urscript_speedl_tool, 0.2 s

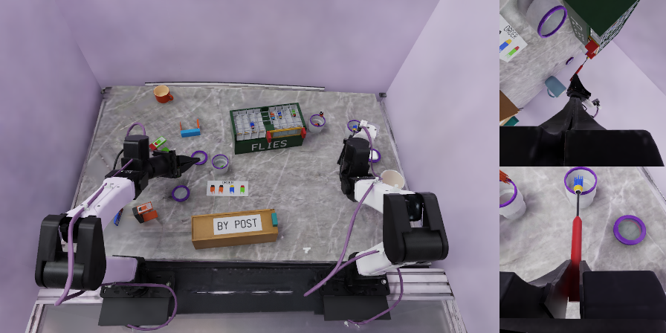R 354 859 565, 32 40 86, 94 -1 -35, 12. L -149 805 494, 59 55 60, -7 -70 71, 0. Camera 965, 2 86 51, 100 -2 0

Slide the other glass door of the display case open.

speedl(in_tool([0.008, 0.000, 0.000, -0.03, -0.07, 0.00]), a=5) # right
rq_move(255) # right
speedl(in_tool([0.000, 0.000, 0.000, 0.00, 0.00, 0.00]), a=5) # left
rq_move(255) # left
